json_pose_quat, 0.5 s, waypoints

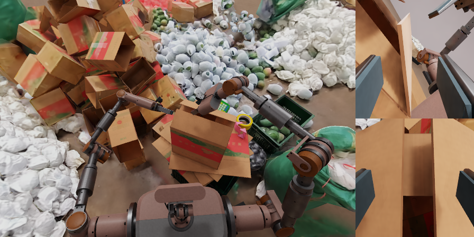R 485 -109 1143, 26 51 -82, 89 -46 0, 59. L 507 23 1089, -47 -88 -1, -50 26 82, 38. Camera -119 12 1940, 56 -3 -83, -6 -100 -1
{"right": {"position": [0.485, -0.109, 1.143], "rotation": [0.157, -0.816, -0.495, -0.255], "gripper": 0.059}, "left": {"position": [0.507, 0.023, 1.089], "rotation": [0.704, 0.606, -0.368, 0.041], "gripper": 0.038}}

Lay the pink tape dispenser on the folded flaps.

{"right": {"position": [0.484, -0.109, 1.143], "rotation": [0.158, -0.816, -0.495, -0.255], "gripper": 0.060}, "left": {"position": [0.510, 0.027, 1.094], "gripper": 0.050}}
